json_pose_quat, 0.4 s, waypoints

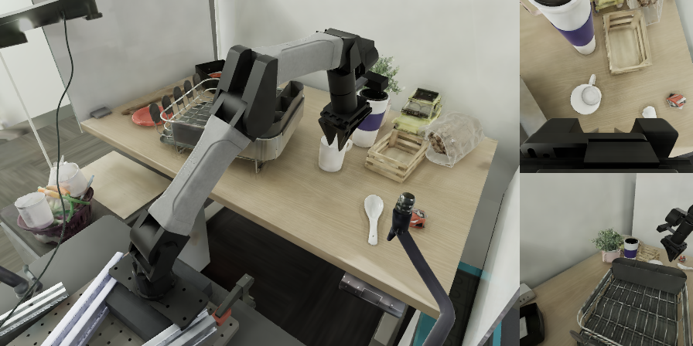R 491 -120 329, 33 -11 -94, -30 -95 0, 30. Camera -204 -362 784, 66 44 -61, 56 -83 1
{"arm": {"position": [0.491, -0.120, 0.329], "rotation": [0.028, 0.973, -0.149, 0.173], "gripper": 0.030}}

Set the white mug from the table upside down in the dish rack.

{"arm": {"position": [0.544, -0.063, 0.324], "rotation": [0.025, 0.960, -0.081, 0.267], "gripper": 0.031}}
